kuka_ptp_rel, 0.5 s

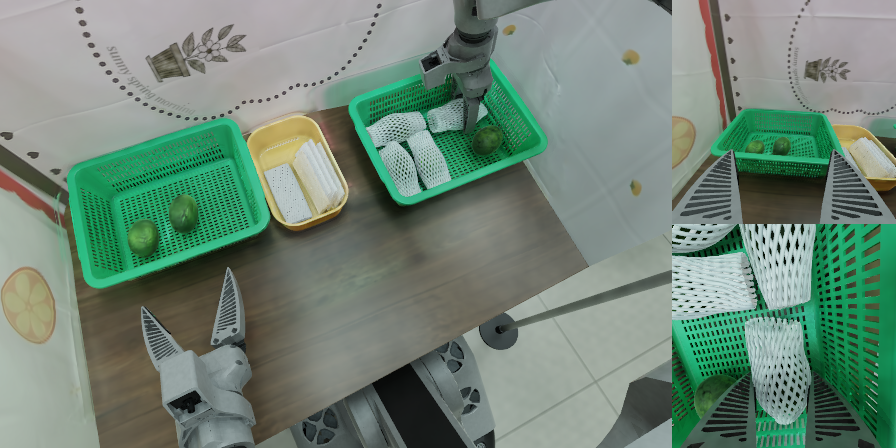R joints 50 -39 -140 -71 39 -32 56, 516 -403 31, -11 -16 -98, 97 -23 -7, 71. L joints 128 -3 -8 -164 -6 18 -7, 338 249 216, 93 -2 -37, -1 -100 3, 119. Camera 134 108 827, 32 -16 -93, -44 -90 0

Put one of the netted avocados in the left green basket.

R: PTP_REL {A1 3.11, A2 -0.65, A3 -0.46, A4 -2.86, A5 0.05, A6 -1.57, A7 1.16}
R: GRIP(66.5)
